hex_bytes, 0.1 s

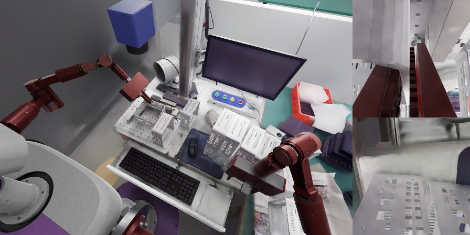R 260 662 147, -2 100 0, -87 -2 50, 92. L -155 690 610, 65 69 -32, 43 1 90, 3. Camera 789, 0 81 58, 100 0 0

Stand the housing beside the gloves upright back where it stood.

8008008008008008000008127F580E800800800FFF
